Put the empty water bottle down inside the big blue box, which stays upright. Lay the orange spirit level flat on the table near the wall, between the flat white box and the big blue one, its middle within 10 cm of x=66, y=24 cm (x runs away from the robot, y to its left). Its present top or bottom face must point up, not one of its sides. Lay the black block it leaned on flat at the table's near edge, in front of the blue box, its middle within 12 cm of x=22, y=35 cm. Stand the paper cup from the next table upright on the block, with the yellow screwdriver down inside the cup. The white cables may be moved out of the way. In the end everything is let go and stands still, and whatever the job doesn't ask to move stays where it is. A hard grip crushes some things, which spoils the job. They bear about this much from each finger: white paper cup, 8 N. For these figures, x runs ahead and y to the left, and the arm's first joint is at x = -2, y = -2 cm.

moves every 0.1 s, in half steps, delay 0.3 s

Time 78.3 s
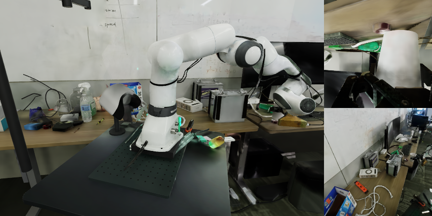C519 R690603531524540589403501525080e579509454

R479494493
R480498495
R480508497
R482514500
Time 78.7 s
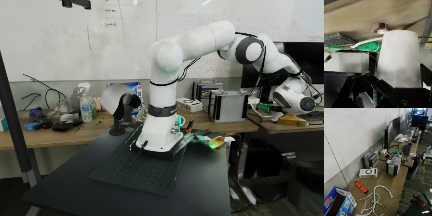C519 R688602530523541588403500525080e579506454

R490512501
R498508502
R504502501
R508498501
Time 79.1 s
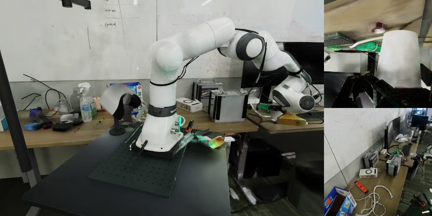C519 R686602529522541588403499525080e579503454

R508498501
R508498501
R506498503
R506498503
R506498503
R506498503
R506500501
R504502501
R502504500
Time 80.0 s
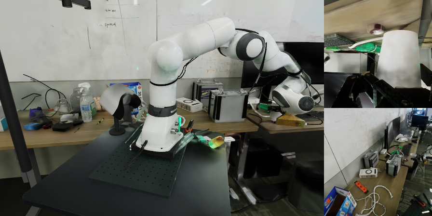C519 R685602529522541588403499524080e579503453

R502504500
R502504500
R502504500
R498504500
R496504499500498500500
R467496487500486500500
R440490478500474500500
R414484466500462500500
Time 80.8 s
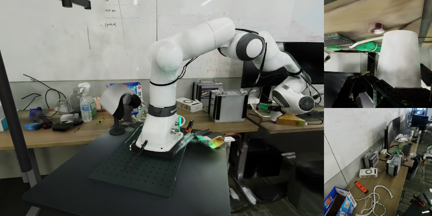C519 R685602529522541588403499525080e579503453

R395480455500458502500
R383474452498456502500
R377468455498456502500
R372466458496454501500
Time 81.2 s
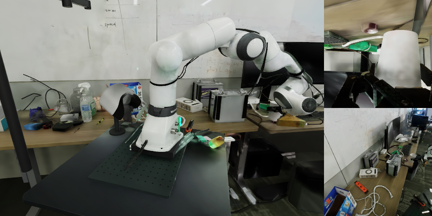C519 R680602528514540591401500515080e579502452

R368468460495454503500
R368470462495454503500
R368472462495456503500
R368472462495456503500
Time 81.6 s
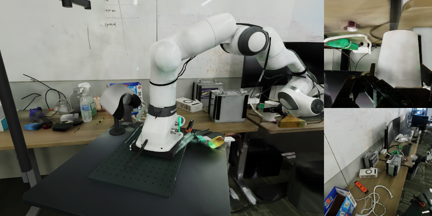C519 R667600523496539592400501495080e579498448

R368472462497456504500
R368472464497456504500
R368474464498456502500
R367474466496458501500
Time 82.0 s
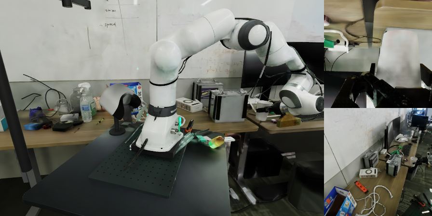C519 R653598520477540589403501474080e578493447

R367474468496464501500
R367474470496468501500
R367474472495472503500
R365474471495474503500
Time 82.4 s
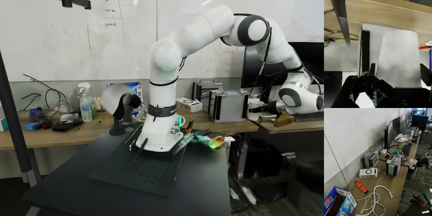C519 R638597517460539583410502456080e577489447

R364474473496476501500
R364474473496476501500
R364476475494476501500e464422497
R366476478494476501500e464424495
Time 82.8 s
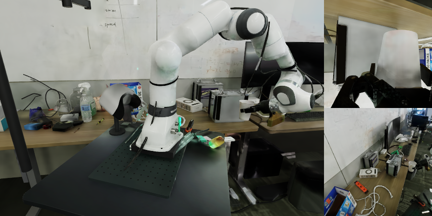C519 R623596516450539577416501445080e575483448

R368478480494476499500
R371482482496478499500
R373486485494478497500
R373488485494478497500
